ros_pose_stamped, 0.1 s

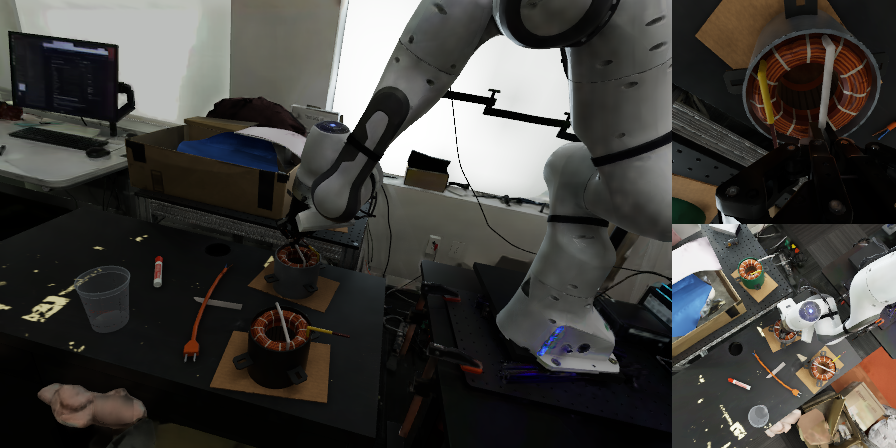R 554 -161 130, 18 -23 -96, 79 61 0, 6. Camera 406 577 572, 6 -90 -44, -98 -14 16
pose: {position: {x: 0.5544, y: -0.1608, z: 0.1297}, orientation: {x: 0.438, y: 0.887, z: -0.064, w: 0.131}}
gripper: {position: 0.0058}

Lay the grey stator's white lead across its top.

pose: {position: {x: 0.5404, y: -0.1662, z: 0.1274}, orientation: {x: 0.491, y: 0.861, z: -0.066, w: 0.113}}
gripper: {position: 0.0210}
